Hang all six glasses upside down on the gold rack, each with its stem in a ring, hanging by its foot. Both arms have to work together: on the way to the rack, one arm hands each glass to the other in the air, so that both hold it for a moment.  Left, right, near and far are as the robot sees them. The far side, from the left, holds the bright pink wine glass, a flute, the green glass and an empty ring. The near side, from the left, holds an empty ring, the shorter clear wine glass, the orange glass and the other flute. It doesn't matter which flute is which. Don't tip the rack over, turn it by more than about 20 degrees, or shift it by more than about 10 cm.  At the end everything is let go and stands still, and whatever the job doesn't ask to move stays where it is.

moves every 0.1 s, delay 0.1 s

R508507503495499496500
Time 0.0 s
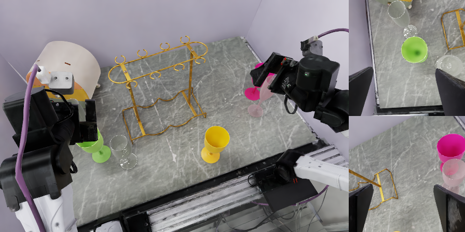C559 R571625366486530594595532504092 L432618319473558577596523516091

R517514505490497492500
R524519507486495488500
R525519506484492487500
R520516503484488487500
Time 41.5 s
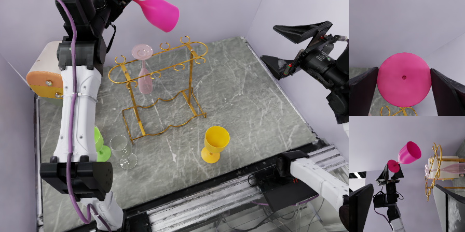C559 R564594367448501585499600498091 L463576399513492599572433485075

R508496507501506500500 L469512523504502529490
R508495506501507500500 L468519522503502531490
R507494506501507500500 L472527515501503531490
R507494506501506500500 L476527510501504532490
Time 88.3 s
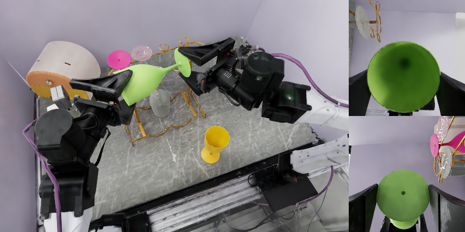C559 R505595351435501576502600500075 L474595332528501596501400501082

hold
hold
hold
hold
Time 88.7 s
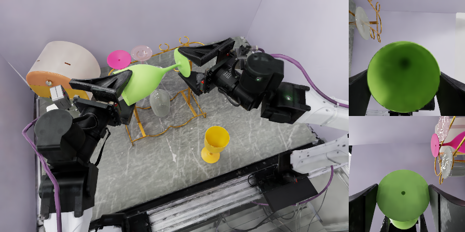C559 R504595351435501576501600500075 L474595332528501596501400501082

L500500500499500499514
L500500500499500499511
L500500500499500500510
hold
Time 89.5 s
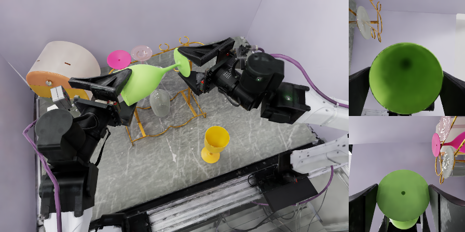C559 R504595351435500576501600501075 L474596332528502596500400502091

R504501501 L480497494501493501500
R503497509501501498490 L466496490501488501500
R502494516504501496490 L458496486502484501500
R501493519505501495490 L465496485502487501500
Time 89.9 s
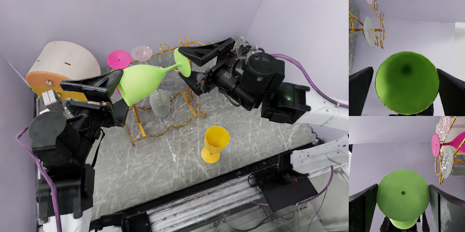C559 R505595352435500576502600502075 L465596331516503599499400503091

R498487527508501493490 L476501486501492505500
R493481533511500491490 L485507488499496509500
R492484527510499492490 L492509492498499509500
R491484530512499491490 L499512493498502512500
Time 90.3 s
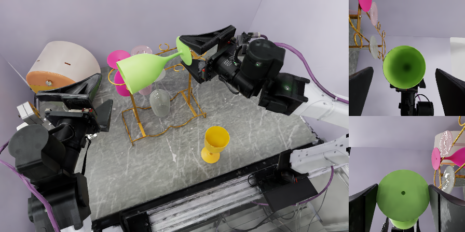C559 R506591362438498578508599509075 L457596328506502600503400502091

R489485530513498490490 L505513493498505515500
R489480531513498491490 L506513493498505516500
R490478537515499490490 L509516494498506518500
R490477536516499490490 L513519494498508520500
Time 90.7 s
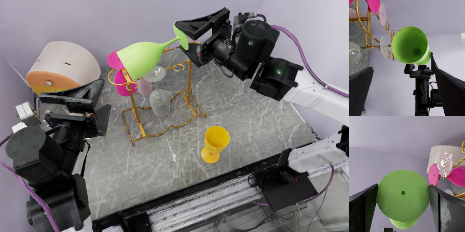C559 R504588372437496578517597519075 L458599326509505599514401504091

R490476535516499490490 L514519495498508520500
R490477538517499489490 L519522495497510520500
R490478539518499488490 L522525496496511520500
R490479538517499488490 L521526497496510519500
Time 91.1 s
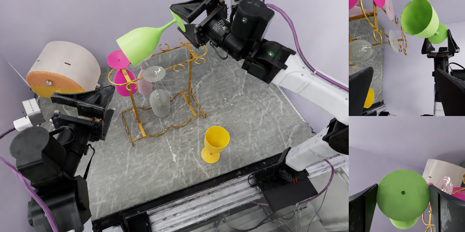C559 R501583384437491577527591532075 L463603325517509598531405503091

R489482539518499488490 L521528498496509520500
R489483540518498487490 L521530499496508521500
R490487536516498487490 L519529500496506520500
R489488539518499486490 L520533501496506521500
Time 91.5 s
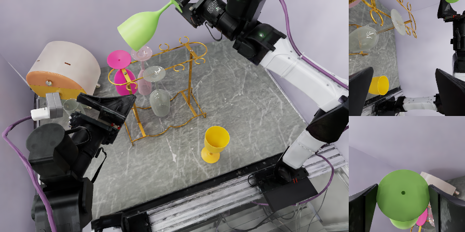C559 R499578397436486575536581546075 L473607323529514595547412499091

R489492539518499484490 L521536502496506522500
R490494531516499486490 L516533503496504519500
R490501531516499484490 L518534503496505520500
R490507530516498483490 L519536505496505522500
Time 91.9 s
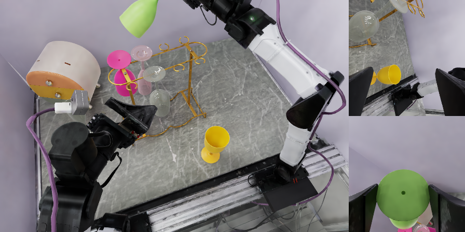C559 R496576408434483573545568557075 L481613321535520591560420494091

R491504524514498486490 L516533506496504519500
R490512522514498484490 L520536505496505520500
R490520519514498482490 L520537506496504521500
R491516513513498485490 L515532505497503519500
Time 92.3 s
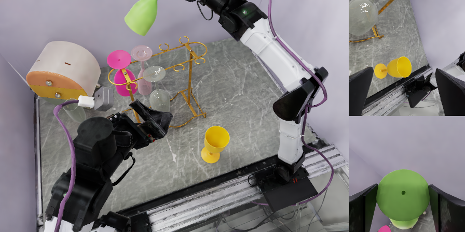C559 R493578415430483569552553567075 L490619322540529587572431490091

R490521511514497484490 L521534503497506520500
R490525509514497483490 L520534505497505521500
R491521507513497485490 L517529504498504519500
R488531506512497484490 L522529502499507520500
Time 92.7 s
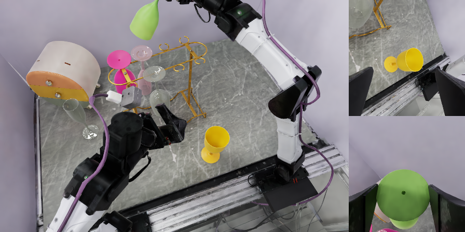C559 R491583416425486564556537574075 L500629322543541581581444485091

R486538504513497482490 L522527503500507520500
R487536503511497484490 L518520503501506517500
R487533497512497484490 L522519503501508518500
R488526490513495485490 L523516505501508518500
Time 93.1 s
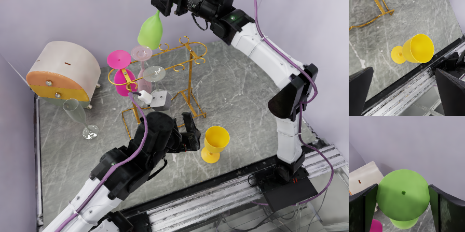C559 R488596417422494562559522577075 L508639321542552575588458479091

R489519489512496488490 L520509504502506515500
R489517482512495487490 L524514503501508517500
R492508478513494489490 L523517503501509519500
R495499479512495492490 L518511504502507516500
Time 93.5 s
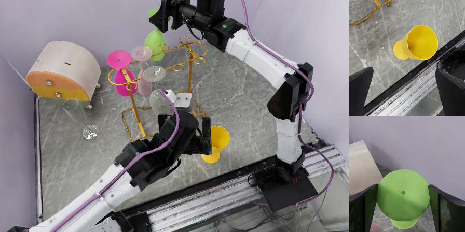C559 R485610416419505558558508581075 L517644321541559569591471470091

R498495477511495494490 L519513503502508516500
R500489478511496496490 L515512503502507515500
R502489478510497496490 L516509503502507514500
R501484482509497498490 L512507503502505512500
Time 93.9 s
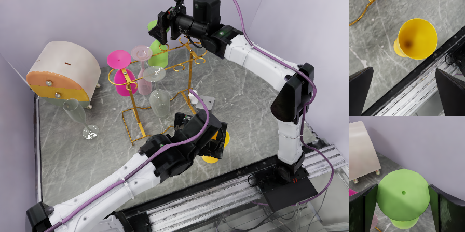C559 R484616411417511555555498583075 L525649322539565565591484462091

R501482484507498500490 L508506502501504511500
R503482486505498501490 L505504503502504510500
R504484486504499502490 L506503503502504509500
R504483486504499502490 L505504503502504509500
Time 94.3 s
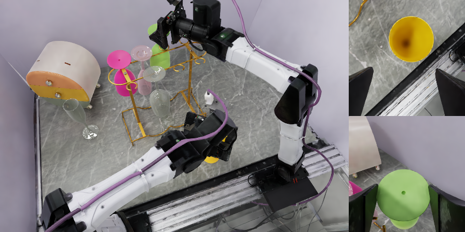C559 R485617408417512554554495584075 L529652322537569562590491457091

R503482486503499503490 L504504502501503508500
R502481487504499503490 L503502502501503508500
R502481488503499503490 L503502502501502507500
R502482489503499503490 L503502502502502507500
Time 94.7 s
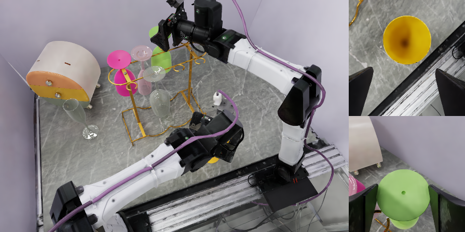C559 R485617406416513553553495585075 L531654322535572560588495454091

R502481490504499503490 L501501502502501506500
R502482491503499503490 L498500502502501505500
R501482492504499503490 L496498502502500503500
R500481492504499503490 L496497503502500502500
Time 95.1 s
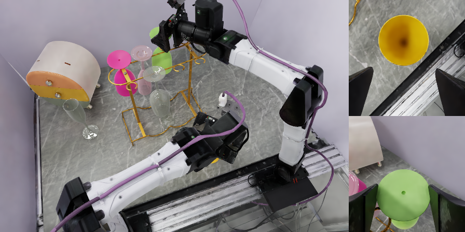C559 R486617405416513553553495585075 L532655321534573559588498452091

R500481493504499503490 L496496503502499502500
R500481493504499503490 L496496503502499502500
R500482493503499503490 L497496503
R500485495503500503490 L498497502
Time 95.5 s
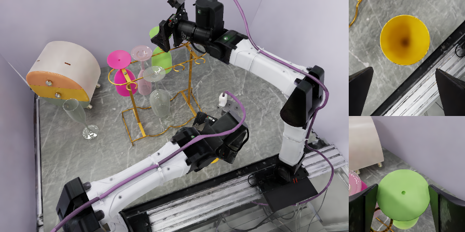C559 R486615404416511553552494585075 L532654322533573560588500452091

R500491498 L499499501
R500497501
R500503503
R500506503
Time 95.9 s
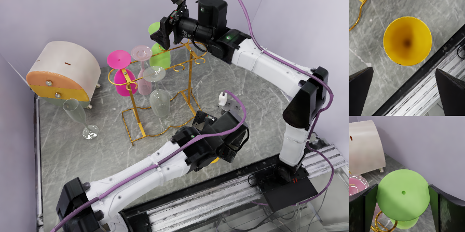C559 R486611403415508552552493585075 L531654322532573561588501453091

R500506503
R500506503
R500505502
R500505502
R500505502
R500505502
R499505502
R503505495499499499490 L503509504
R506504488 L506517509
R508503484498498498490 L510527515
R509491481 L512536520
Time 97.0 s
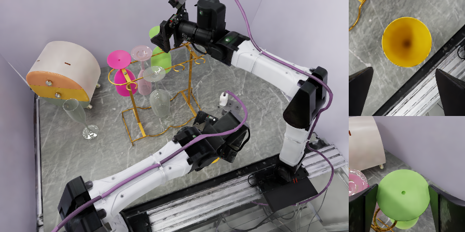C559 R486617402416513552552494585075 L533656323532573561588501452091

R508480481502498502490 L513543522
R507481482502498502490 L511543523
R505487486 L509533520
R504492489 L506520512
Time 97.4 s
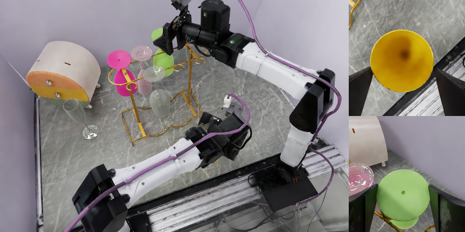C559 R488613399415510552551494586075 L537667329530574561588503453091

R503495489 L503511506500502497500
R504494486 L500507502
R505490485 L498509501
R506489483501498501490 L496509500
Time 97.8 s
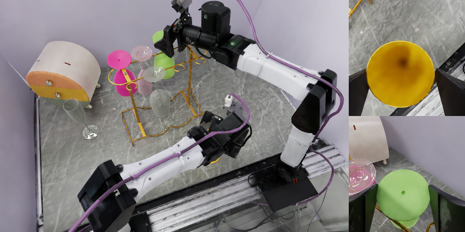C559 R489616397415512551551494586075 L539668331532572562588502452091

R507490482 L496510500
R505494486500498500490 L496508499
R502498490 L498503500
R500501494499499499490
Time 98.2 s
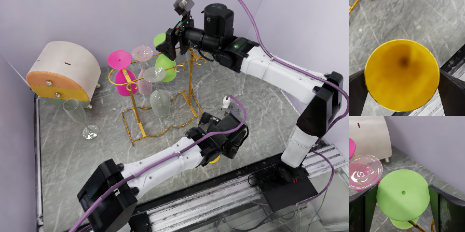C559 R490615394414512550550494586075 L538671330532573560587501451091

R499503495 L501497500
R499503496 L500497500
R499506496498499498490 L499497500
R499508496 L499497499
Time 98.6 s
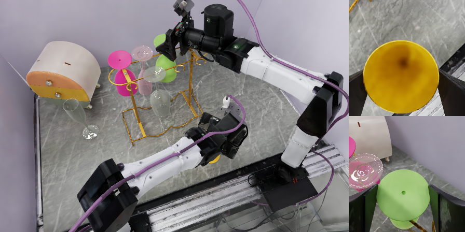C559 R490617394414513550550495587075 L538671331533573560587500451091

R499505496 L499497499
R499505496 L499498499
R499504496 L499498500
R499503496 L499498500
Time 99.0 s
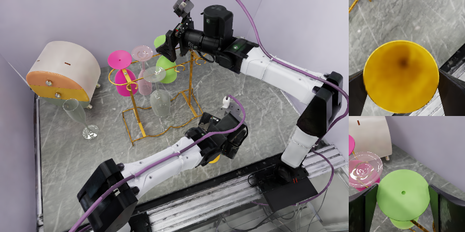C559 R490617394414514550550495587075 L538670331533573560587500451091

R499503496 L499498499
R499503497
R499503497
R500502498
hold
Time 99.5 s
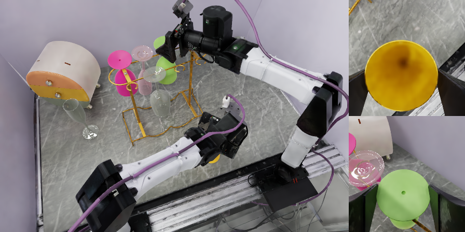C559 R490618393414515549549495587075 L538670331534572560587500451091

hold
hold
hold
L499502500
R500499500500500500514 L499501500500499501460
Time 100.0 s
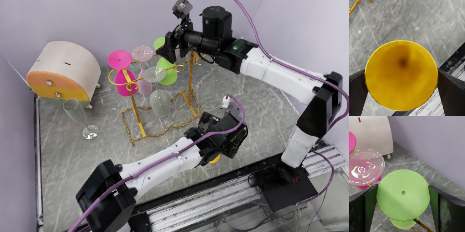C559 R490618393414515549549495587075 L538670331534572560587500451091

R500499500500500500509 L499501500500499501460
R500499500500500500508 L499502500500499501460
L498501501500499501460
L498501501500499501460
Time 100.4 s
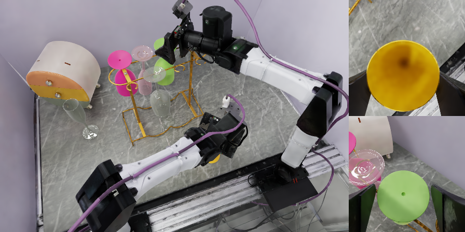C559 R490618393414515549549495587083 L538670331534572560587500451082

L499501501
R503492498501500501500 L499487500
R505486496502500502500 L499473501
R509473492504500504500 L496463500500498498490
R513461489506500506500 L496454502501497493490
R520458485504501509508 L493454501502495487490
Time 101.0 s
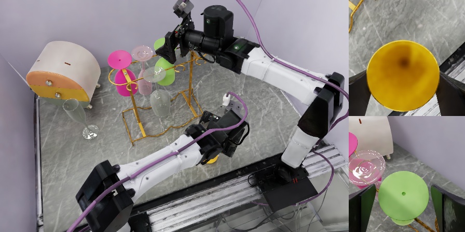C559 R491615392414513550549494587083 L536665330531574560588502452082

R524460483501501511508 L490453500502493483490
R529471482495502512506 L489454500502491478490
R530479484491503513500 L488459498501491475490
R532487485486504515500 L487469496500491474490
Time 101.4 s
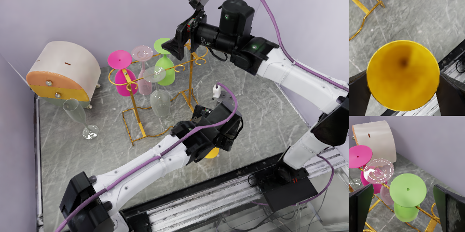C559 R498604385414505550550499587091 L530653330535568565591491460082

R535490487484505516500 L488474496500491473490
R538492488482506517500 L490473498501491470490
R538491488481506519500 L492470499502491468490
R537493487480505520500 L492467500502491467490
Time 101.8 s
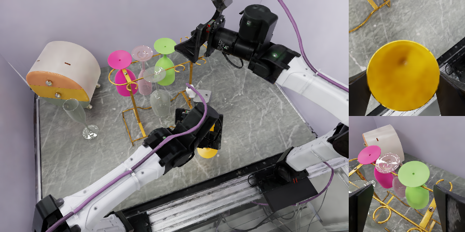C559 R509602378416502554553519583091 L521649328539561569592473472082

R536496487478505520500 L492465501503491466490
R535500487477505520500 L492466501503491466490
R533502487476505520500 L491468500503491466490
R530507486476504520500 L490467500504491466490
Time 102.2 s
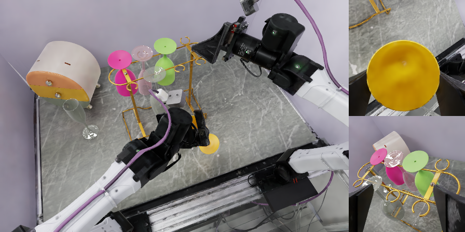C559 R521601373419498559552544573091 L513644327543550575585450484082

R528509487475504519500 L490466500504491466490
R523514488475503519500 L489466500505491466490
R520516490475503519500 L489465500505492466490
R514521490474503519500 L488466500505492467490
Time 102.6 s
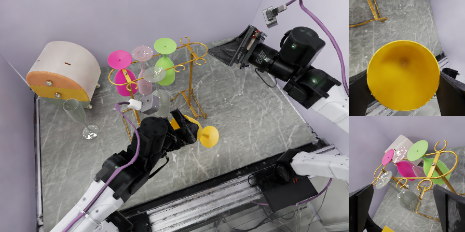C559 R530603367422497563545567559091 L505639326543537582571430495082

R509521491474503519500 L488466501505492467490
R502521493475503520500 L488466501505492467490
R498520495476504520500 L488467501505493467490
R493520495476505521500 L488467501506493468490
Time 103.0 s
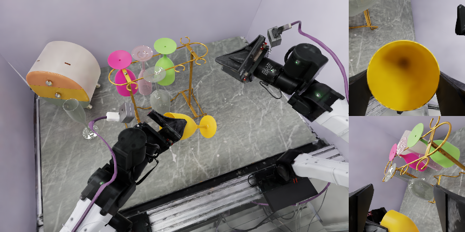C559 R533611362424500565534586539091 L498634326539525589551414503082

R489519495477505521500 L488467502506493468490
R489515497479506521500 L490468502506494470490
R490511500481507519500 L492470503506495473490
R492507502484507517500 L494472503506496477490
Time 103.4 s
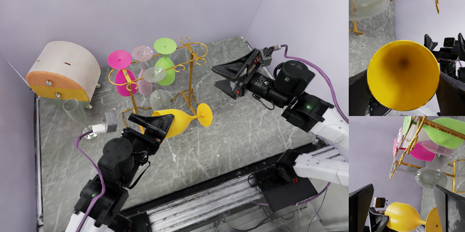C559 R529619358425503566520596519091 L492630326533515593528404506082

R495501505490506513500 L499476503506498482490
R496501506492506511500 L500478503506499485490
R496501506493505510500 L499480503506499487490
R494504503493504509500 L498481504506498488490
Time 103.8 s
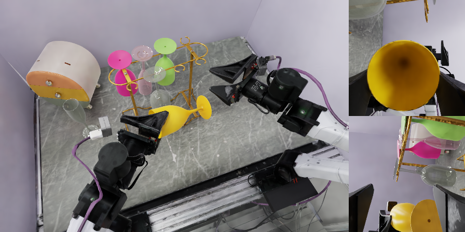C559 R527620357427502568511599509091 L491628326532511594515401506082

R494506503493504508500 L497480504506498488490
R494507503493504507500 L497480504506498488490
R494508504493504507500 L497480504506498489490
R495507505495503506500 L498482503506499491490
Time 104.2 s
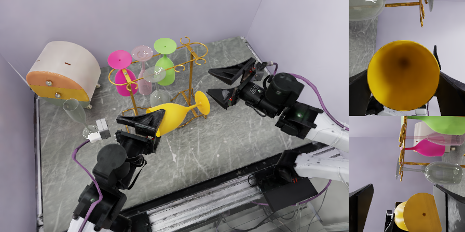C559 R526621356428501569504600503091 L489627327529508595507400507082

R496506506496503504500 L500483502506500493490
R497504507498503502500 L501484502506501495490
R497503506 L502485502506501496490
R497503506 L503485502506501496490
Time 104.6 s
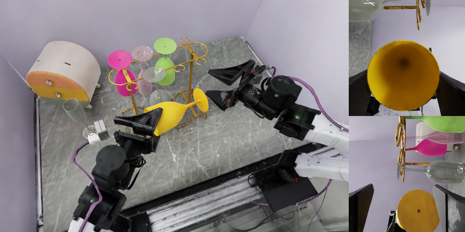C559 R526621356429501570502600500091 L488626327527507596505400506082

R497503506 L503486501506501496490
R497503505 L503487501505501497490
R499502503 L503490501504501498490
L502493501503501499490
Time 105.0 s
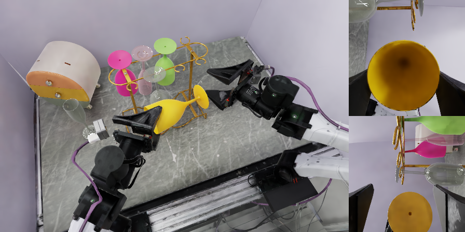C559 R525622357430501571501600499091 L488623327527503596502400502082

L502496500
L501498499
L502501499
L501503500
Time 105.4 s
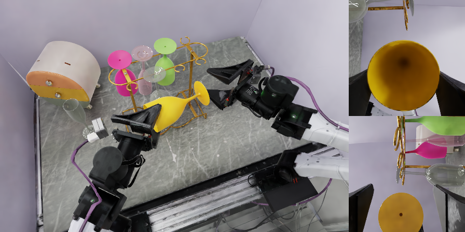C559 R525622358430501571501600500091 L488621327527499596501400499082

L501503500
L500503500
L500502500
L500503500
L500503500
L500503500
L500502500
L501502500
R498498495500498500500 L501502500
R495497490500496500500
R491497484500494500500
R488497479500492500500
R488497480500492500500
R490497482500493500500
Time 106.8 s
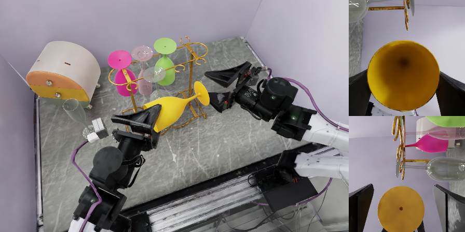C559 R522622353426501567501600500091 L488621327527500596501400500082

R492497485500495500500
R493497486500495500500
R494497488500495500500
R495497490500496500500
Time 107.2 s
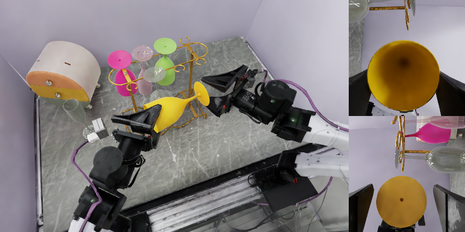C559 R520622349423501564501600500091 L488622327527500596501400500082

R495497489500496500500
R495497489500496500500
R496497491500497500500
R498497495
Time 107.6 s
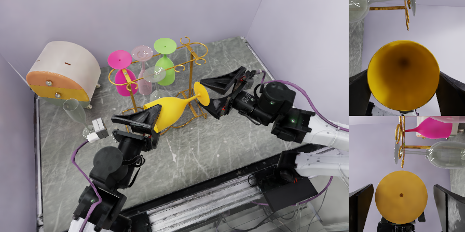C559 R519622347421501561501600500091 L488622327527500596501400500082

R499497496
R499497497
R499497497
R499497497
R499497498
R500496498
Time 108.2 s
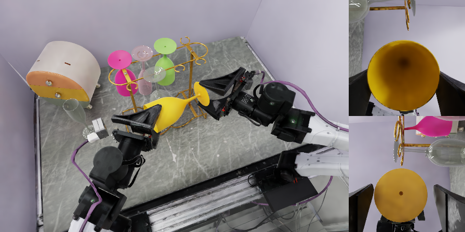C559 R519622347421502561502600500091 L488622327527500596501400500082

R500496499
R500495499
R500495500
R500495500
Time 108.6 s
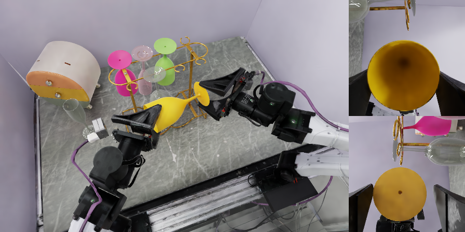C559 R519622346420502561502600499091 L488622327527500596501400500082

R500496500
R500498501
hold
hold
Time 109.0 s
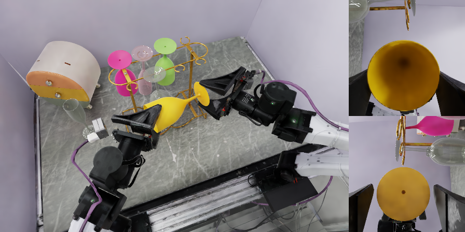C559 R519621346420501561501600500091 L488622327527500596501400500082

hold
R500500501500500500460
R500500501500500500460
R500500501500500500460
R500500501500500500460
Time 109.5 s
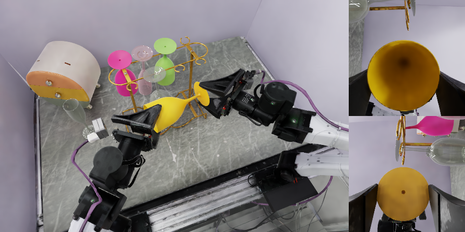C559 R519621346420501561501600500075 L488622327527500596501400500082

R500500501500500500460
R500500500500500500460
hold
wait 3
L500500499500500500514
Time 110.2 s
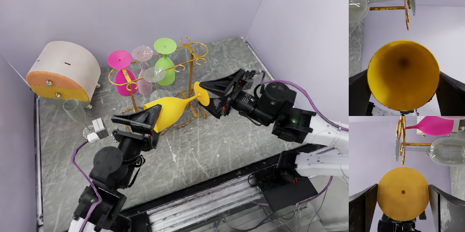C559 R519621346420501561501600500075 L488622327527500596501400500082

L500500500500500500510
L500500500500500500510
hold
hold
